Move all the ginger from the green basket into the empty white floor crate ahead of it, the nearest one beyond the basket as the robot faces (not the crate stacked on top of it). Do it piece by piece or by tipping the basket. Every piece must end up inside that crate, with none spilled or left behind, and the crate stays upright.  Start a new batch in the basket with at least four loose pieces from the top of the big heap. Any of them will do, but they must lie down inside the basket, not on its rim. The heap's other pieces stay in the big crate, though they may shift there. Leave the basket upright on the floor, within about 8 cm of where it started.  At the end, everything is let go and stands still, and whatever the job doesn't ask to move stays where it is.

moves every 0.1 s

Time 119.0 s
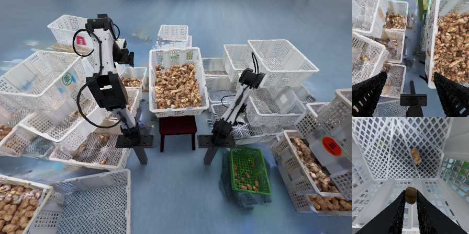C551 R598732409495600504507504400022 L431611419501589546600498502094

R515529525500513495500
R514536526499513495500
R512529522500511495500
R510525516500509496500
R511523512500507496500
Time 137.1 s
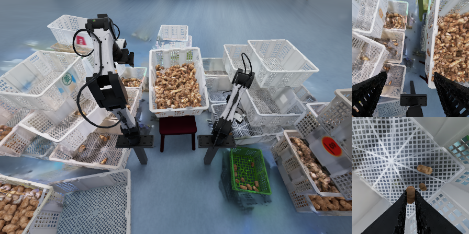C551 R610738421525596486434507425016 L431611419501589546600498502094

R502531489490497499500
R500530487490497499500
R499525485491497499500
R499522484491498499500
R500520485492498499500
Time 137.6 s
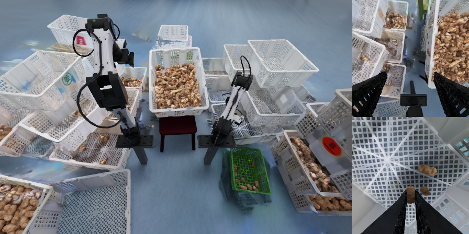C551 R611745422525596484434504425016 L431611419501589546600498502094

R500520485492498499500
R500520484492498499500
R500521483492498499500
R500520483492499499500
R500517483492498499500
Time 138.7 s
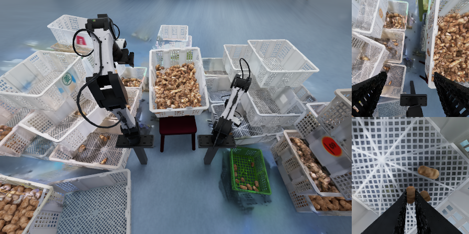C551 R611750421524595481435501424016 L431611419501589546600498502094

R499506490495499499500
R501501495
hold
hold
hold
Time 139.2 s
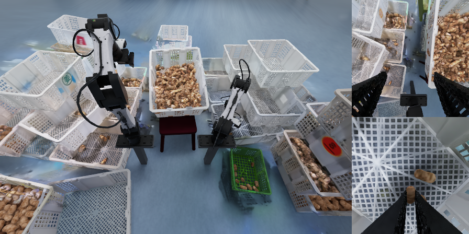C551 R611752418526594477436499423016 L431611419501589546600498502094

hold
hold
R499490502500500500532
R498480503500500500532
R495459499500500500519
R494438496
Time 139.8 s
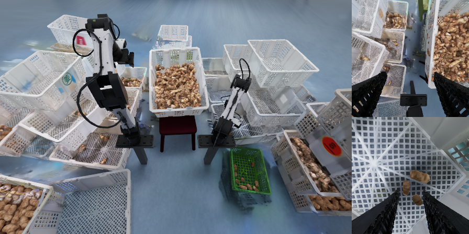C551 R609748415524593474436495424048 L431611419501589546600498502094

R493425487502500500500
R493426481503500501500
R490439464501499502500
R487451451499499504500
R489464448499499505500
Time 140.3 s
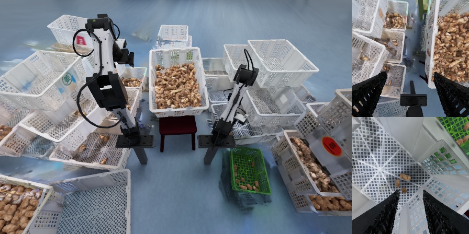C551 R605724403523594474437494423048 L431611419501589546600498502094

R492472454500499505500
R494477462502498505500
R496485478504498503500
R498488479505498503500
R499489476506498503500
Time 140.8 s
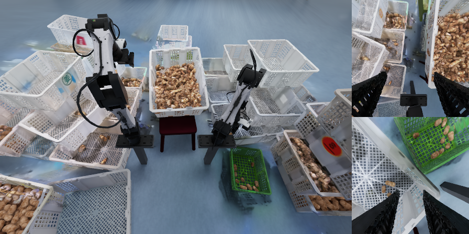C551 R603717385518593469438486423048 L431611419501589546600498502094

R499488469507499504500
R502490482508499502500
R506494485509497501500
R508497482509496501500
R508497472509497502500
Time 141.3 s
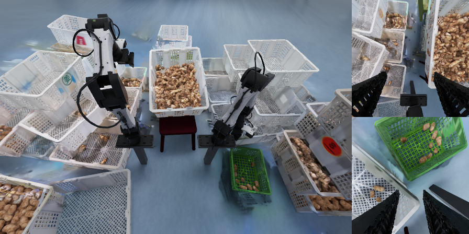C551 R602714370511594468438482424048 L431611419501589546600498502094

R510496483509497500500
R514499486510495499500
R517502484510494498500
R519503474510495499500
R517501484509495497500
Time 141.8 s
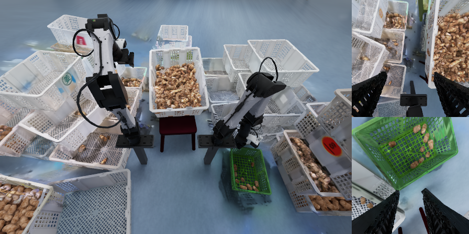C551 R603715357505595470438480424048 L431611419501589546600498502094

R521504486509493496500
R523507484509492495500
R526511475509494495500
R519510482507495496500
R518514484506493496500
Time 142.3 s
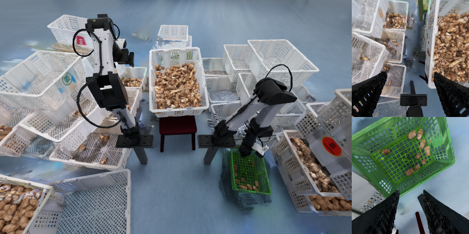C551 R607718345502597474439481423048 L431611419501589546600498502094

R522516482506492494500
R525520475506494494500
R526514482506495492500
R531515483505494490500
R530518480504493490500
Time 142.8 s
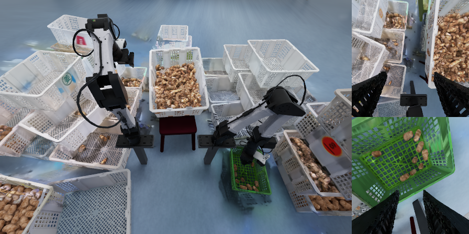C551 R607725335499597477443481420048 L431611419501589546600498502094

R528524474504494491500
R525517480504496490500
R525518481503495489500
R525522480502494489500
R523528477502495490500
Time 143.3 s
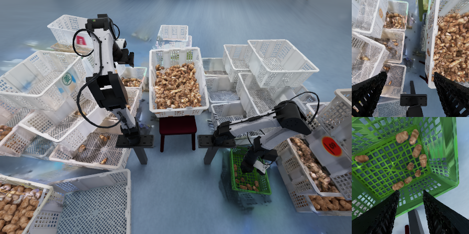C551 R608735325498598479445482419048 L431611419501589546600498502094

R522521481502496490500
R523518486501496489500
R524516490501496488500
R522518491501497489500
R519515491501498490500
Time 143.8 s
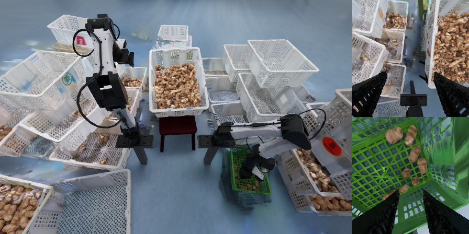C551 R608744320499598480447482417048 L431611419501589546600498502094

R520511492501498490500
R521508495501499489500
R520508496501499490500
R519508498501499490500
R519508498501499490500
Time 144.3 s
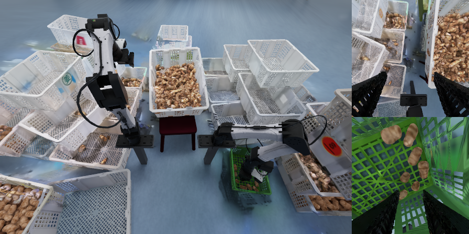C551 R608749319500598480448482417048 L431611419501589546600498502094

R518507498501500490500
R518506497502500491500
R518503497502500491500
R518500498501500491500
R516499500501500491500
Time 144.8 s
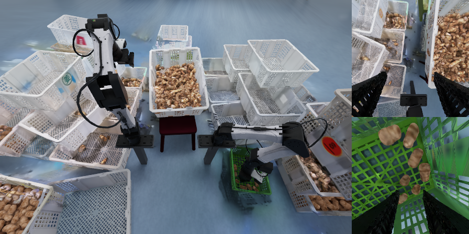C551 R609751318500598479448483417048 L431611419501589546600498502094

R516499501502500491500
R515499501502500491500
R513499501501500493500
R509499500501500495500
R506499499500500496500
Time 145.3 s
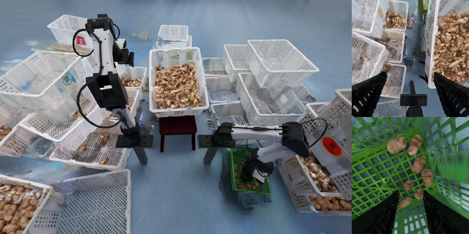C551 R613751318507598480447487416048 L431611419501589546600498502094

R502500500
hold
R498500500
R496500501
R496500501
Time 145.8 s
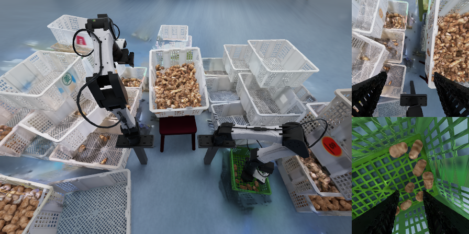C551 R614751318509598480447488416048 L431611419501589546600498502094

R497500501
hold
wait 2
R502508498501503500500
R503514497501506500500
R503517497501507500500
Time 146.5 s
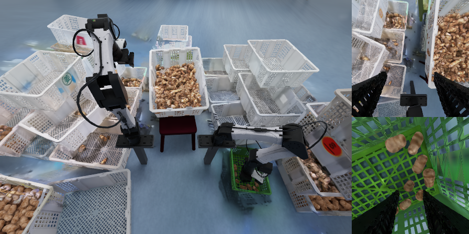C551 R612753318507598481446488417048 L431611419501589546600498502094

R507515495500508499500
R509511495500507498500
R508509496500507498500
R503507498501504500500
R500506500
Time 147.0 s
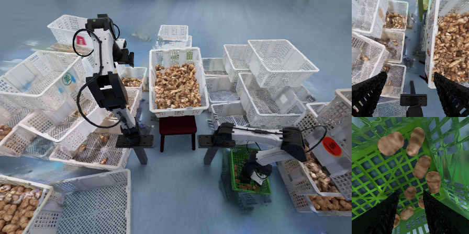C551 R613757318507598481442489420048 L431611419501589546600498502094

R497505501501501502500
R497504502
R499503501
R501502500
R502501500
R502501500
R502501500
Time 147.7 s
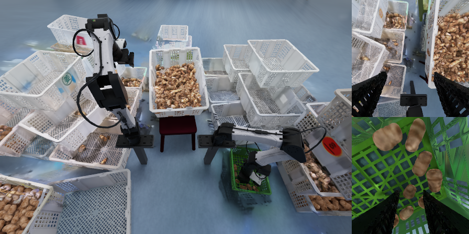C551 R612758318505598482442488420048 L431611419501589546600498502094

R502501500
hold
hold
R498501501
R498501501
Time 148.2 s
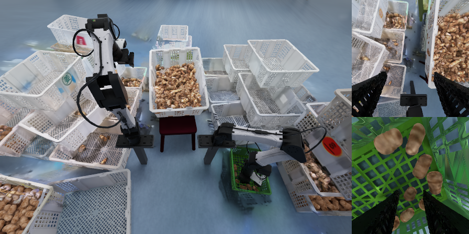C551 R613759318506598481441489420048 L431611419501589546600498502094

hold
R498500501
hold
hold
hold
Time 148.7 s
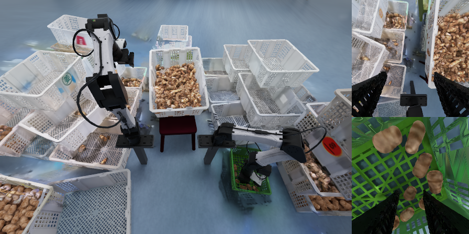C551 R612759318505598482441488420048 L431611419501589546600498502094

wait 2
R500500500500500500495
R500500500500500500495
R500500500500500500492
R500500500500500500492
R500500500500500500492
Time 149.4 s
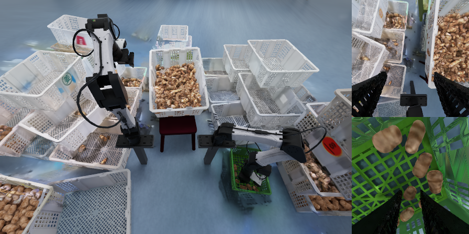C551 R612759318505598482441488420036 L431611419501589546600498502094

R500500500500499500492
R500500500500500500492
R500500500500500500492
R500500500500499500492
R500500500500500500492
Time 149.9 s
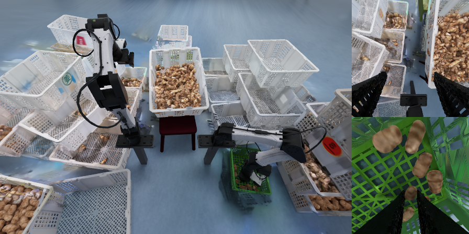C551 R612759318505598482441488420024 L431611419501589546600498502094

R500500500500500500492
R500500500500499500495
R500500500500500500495
R501500500500499500506
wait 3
R502489501
R503478501
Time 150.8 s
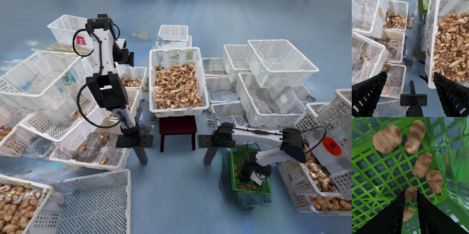C551 R612758318505598482441488420024 L431611419501589546600498502094

R503457507501498500500
R505438512501497500500
R505431523502494500500
R502435533503491502500
R491446545505489505500
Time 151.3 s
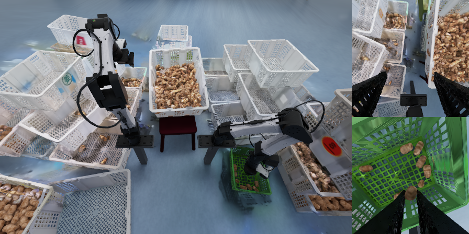C551 R614739323506598483447489416024 L431611419501589546600498502094

R481454553506488508500
R478464551507490508500
R478470547506492508500
R481474541505493506500
R482475541505493505500
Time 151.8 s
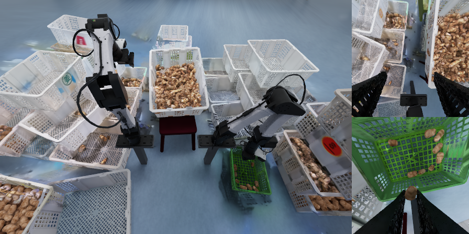C551 R608724343501599490466491406024 L431611419501589546600498502094

R481475542505494504500
R483476542505494504500
R482478542505495503500
R481479541505495503500
R480480541505496503500
